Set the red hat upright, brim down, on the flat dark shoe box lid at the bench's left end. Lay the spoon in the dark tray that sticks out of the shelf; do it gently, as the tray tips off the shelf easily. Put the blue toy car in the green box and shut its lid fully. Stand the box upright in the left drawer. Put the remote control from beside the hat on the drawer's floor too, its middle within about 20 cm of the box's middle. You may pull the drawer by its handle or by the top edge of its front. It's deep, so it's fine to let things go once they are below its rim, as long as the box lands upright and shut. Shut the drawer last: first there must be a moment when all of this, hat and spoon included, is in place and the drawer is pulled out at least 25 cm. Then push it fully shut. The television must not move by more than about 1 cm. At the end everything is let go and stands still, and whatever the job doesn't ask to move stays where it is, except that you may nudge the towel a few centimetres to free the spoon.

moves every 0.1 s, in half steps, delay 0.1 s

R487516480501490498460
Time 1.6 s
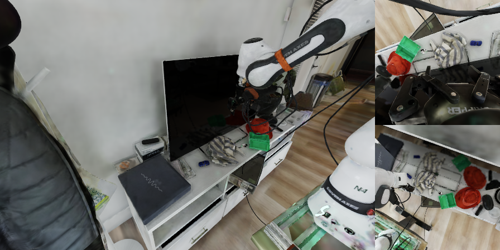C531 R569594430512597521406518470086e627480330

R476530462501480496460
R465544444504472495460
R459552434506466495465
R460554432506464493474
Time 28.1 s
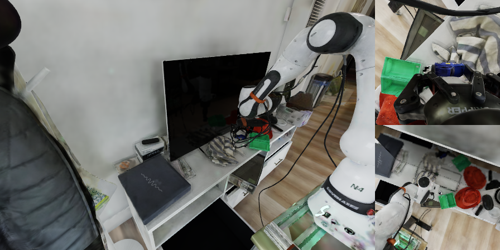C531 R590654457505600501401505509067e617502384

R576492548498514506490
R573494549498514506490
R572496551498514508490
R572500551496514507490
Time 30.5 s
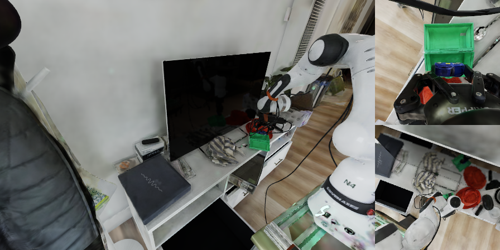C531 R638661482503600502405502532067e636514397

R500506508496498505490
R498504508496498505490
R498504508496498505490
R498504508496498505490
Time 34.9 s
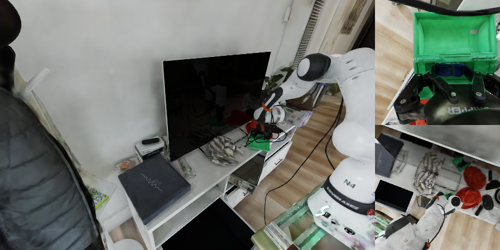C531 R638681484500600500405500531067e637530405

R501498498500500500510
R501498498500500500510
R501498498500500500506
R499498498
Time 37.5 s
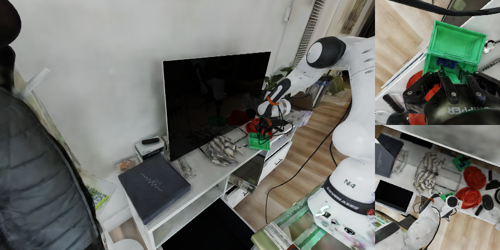C531 R638666480506600504400506502027e636516398

R497488461504442495500
R501486463504444493500
R505486464504444493500
R505486464502444492500
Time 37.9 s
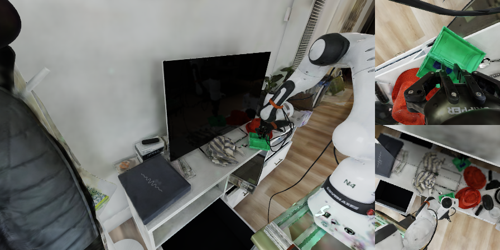C531 R637666475508599508404510475025e636513396

R505488464503444490500
R505490464503442490500
R505492464505442491500
R503494463505442491500
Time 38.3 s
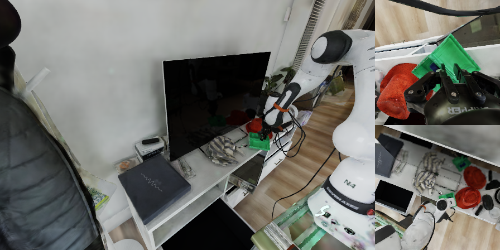C531 R637666470510599512415514450025e636511395

R503496463505444491500
R503500463503444490500
R503504463503444490500
R503508463505444489500
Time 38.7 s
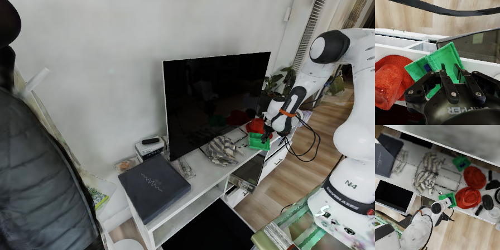C531 R637667464510598517432519429025e634511394

R502514465505448491500
R501520469503456490500
R501524477502462492500
R502524486502468494500
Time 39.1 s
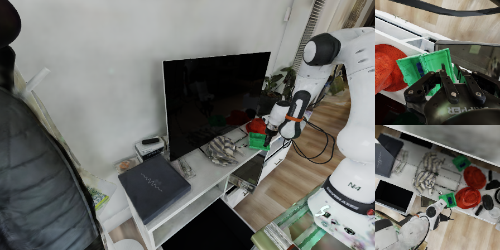C531 R636668457509597521451523416025e628511394

R504524493502474494500
R507522496502476494500
R509520497504478495500
R507520496504478495500
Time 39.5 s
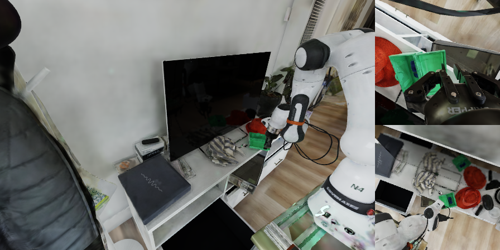C531 R636671454508597523461524411025e622514396

R507518496502480494500
R506516500501486496500
R507510506501490496500
R509506511501492496500
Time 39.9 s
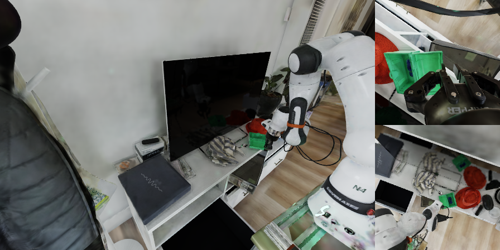C531 R636673452508597524467525409025e618517397

R509504511501494496500
R509504511501494498500
R509504511501494498500
R507504512
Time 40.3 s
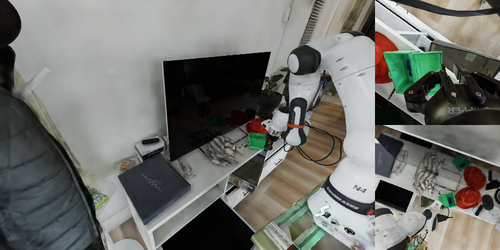C531 R636673452508597524468525408025e618517397

R507504512
R507504511
R504504507
R501504504
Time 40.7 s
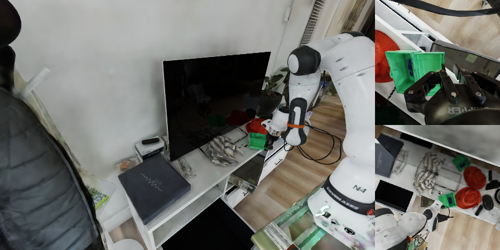C531 R637673453508597524470525408025e618517397

R498504501
R494502500
R494502498
R496500499
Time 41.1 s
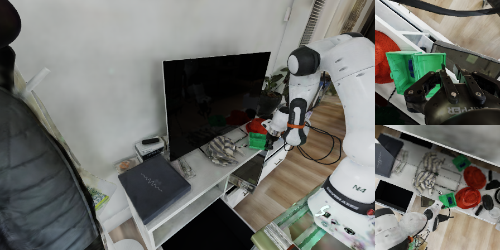C531 R637674454508597524470525408025e619518398

hold
hold
hold
R504510507499502489500
R506518514495504482500
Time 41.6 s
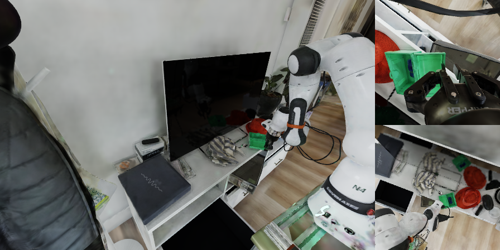C531 R637674454508597524470525408025e618518398

R506520514494504479500
R504522516495502482500
R502522513497502489500
R505524510498502491500
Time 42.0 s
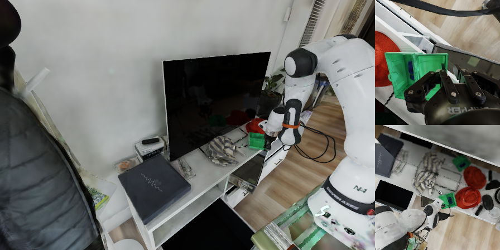C531 R637676456515596522471525408025e616519398

R507518506500504494500
R507518506499504496500
R504518507
R504518507
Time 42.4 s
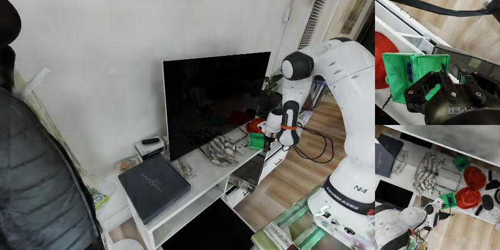C531 R638679456516596521472525407025e614522399

R502516507
R501512504
R499508504
R499504504
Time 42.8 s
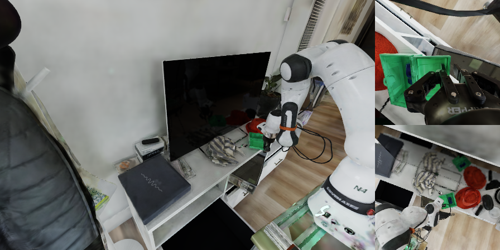C531 R638681457517596521472525407025e614524400

hold
R499502502501502498474
R500500500501502498474
R501500498501500498477
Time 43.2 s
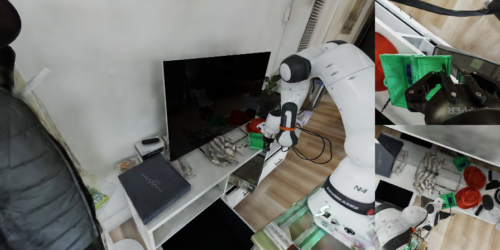C531 R638681458517596521471525408018e614524400

R502500499499500498486
R503500497499500498490
R501502496499500498490
R501502496499500498490
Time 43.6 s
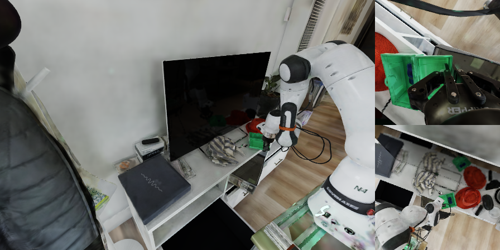C531 R638681458517596522470526408009e613524400

R503502497
R503502497
R503502497
R503502497
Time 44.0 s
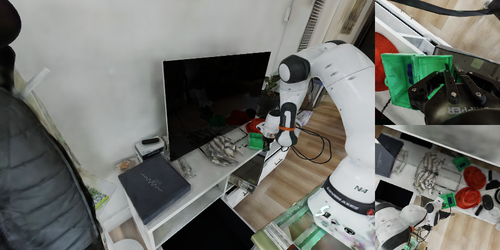C531 R638681458518596522471526408009e614524400

R503502497
R503502497
R503502497
R503502497
R503502497
R503502497
R503502497
R503502497
R503502497
R503502497
R503502497
R501502496
R501502496
R492490491486506504490
R482478484474514509490
R470466481464522516490
R468454482460522521490
R467448486461522526490
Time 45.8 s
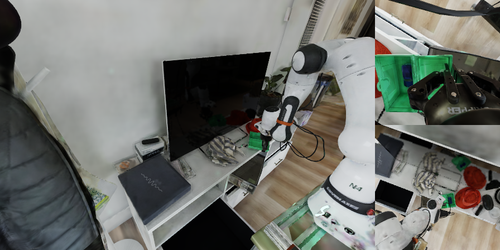C531 R635679456518598508462514409009e626518399

R464448487460522528491
R460454488460522528492
R459458492462522530493
R462462501466522531494
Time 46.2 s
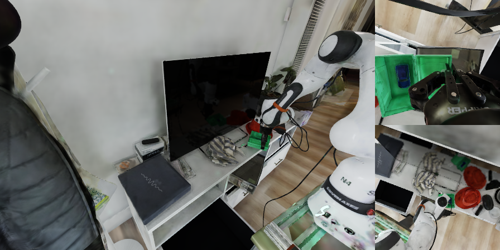C531 R630672453506599485448490415006e645514395

R466466511467524532494
R470470516469524534494
R473474521469526534495
R475476526470526537495
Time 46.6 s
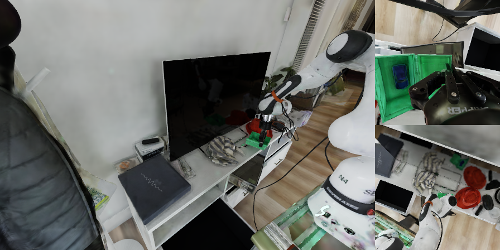C531 R625666451490594466440467427005e651516395

R477476529472528538495
R478476531474528538495
R480478532473528540495
R484478533475528541495
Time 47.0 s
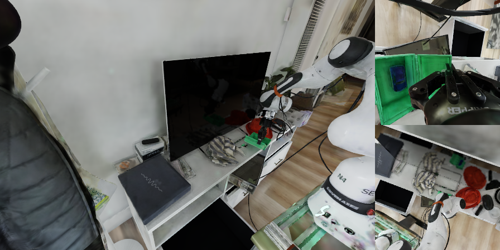C531 R621662452470584454437447444005e658522397

R487478536477530543495
R491480537479530544495
R495482538480532544495
R497484537482532545495
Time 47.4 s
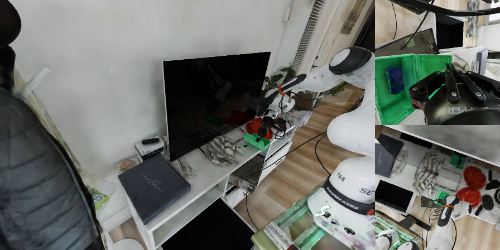C531 R618658454449569448442428462005e664531399

R499484537484532545495
R504486537486532546495
R506486537487532544495
R511488534489532545495
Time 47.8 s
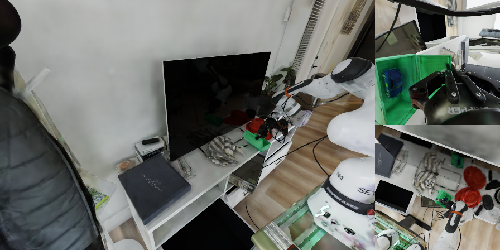C531 R617655456429550451453414479005e672541399

R512490535491534545495
R516490532490534547495
R518492530492534548495
R521494529493534546495
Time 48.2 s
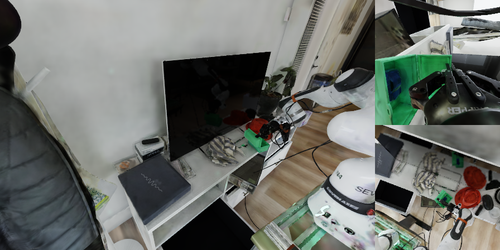C531 R617653458414529459471405493004e679551397

R521496527496532543495
R520498523498524529495
R517500520501516517495
R516502517503510505495
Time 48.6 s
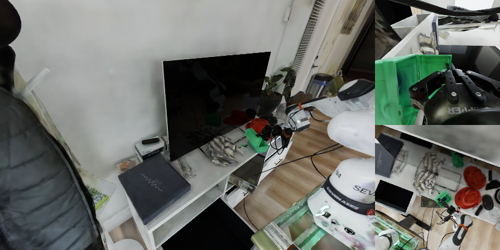C531 R618651460405509470490400500004e684561394

R514504517504506501495
R514504517504504499495
R514504517504504499495
R513504512504504499495
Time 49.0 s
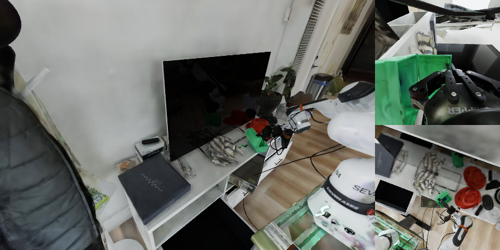C531 R618651460404507471492400500004e685563393

R508504509
R505504504
R504504501
R502504501
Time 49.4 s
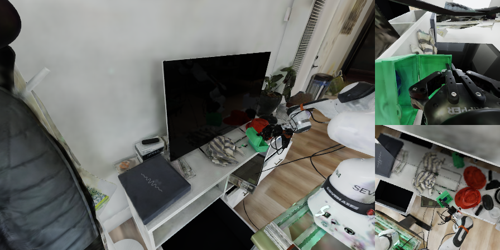C531 R620651462404508472492400499004e685564393

R502504501
R500504500
R500504500
R500504500
R500504500
R501504498
R501504498
R501504498
R501504498501500498515
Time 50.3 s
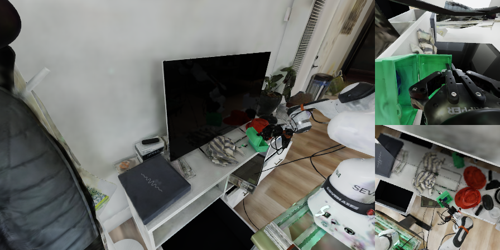C531 R620651462404507473493400499004e685564393

R501504498499500498515
R499504498499500498515
R498496491498498499506
R497490489
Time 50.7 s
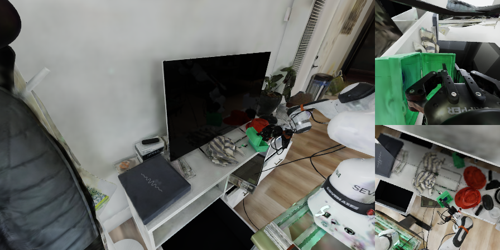C531 R620653463404510474491400498020e685564393

R498490491
R498490491
R500490492
R500490494
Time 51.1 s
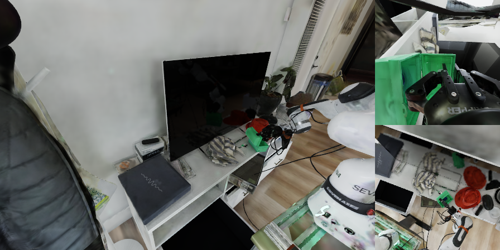C531 R620653462404509474491400498020e685564393

R502490494
R503490497
R504492501502506486528
R505496506506516473528
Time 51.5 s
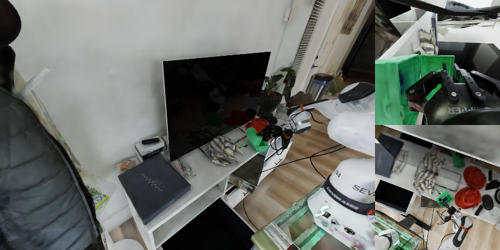C531 R620652462404509473491400498021e685562393

R502498507508522461540
R498494506510524453540
R491494503511520449532
R485496500512516447524
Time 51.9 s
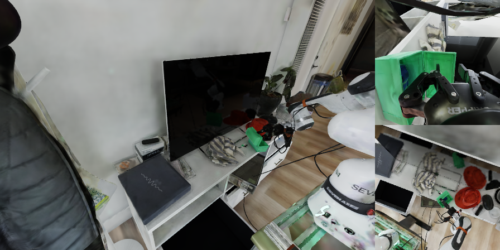C531 R621654464405527483474404496052e687551390

R480502498510510445530
R477506499509506442522
R478512504507504442513
R481514509505504441505
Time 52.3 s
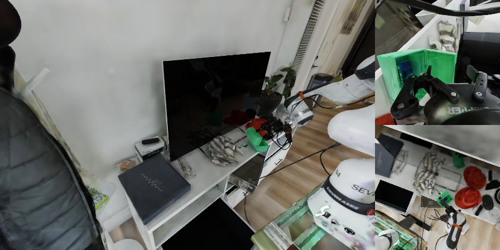C531 R619655464415551489450414493084e682534389

R486518511506502439500
R493522508506502437500
R499524510508502438500
R500524513508502438500
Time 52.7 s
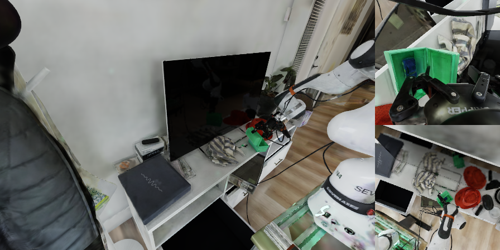C531 R616658465432573491428431491086e671522391

R506528514508502440500
R509530517508502440500
R519526520508502446500
R527522523508502452500
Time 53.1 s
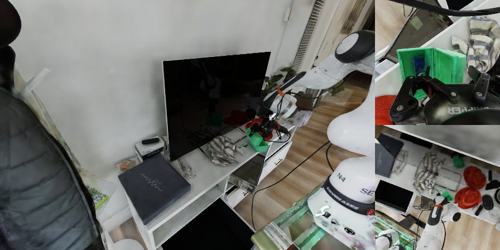C531 R617663465456589493411455489086e657516394

R539506524508502465500
R549492523507502477500
R552480522506504487500
R554472522505504491500
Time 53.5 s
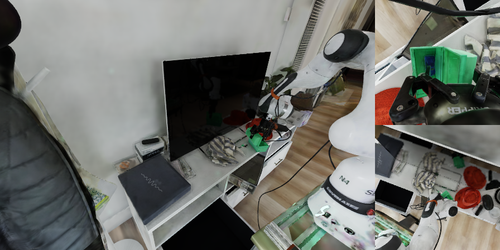C531 R622665466472596495405471488086e648513395

R551472519504502493500
R549476517
R548482514501500496500
R548490514501498496500
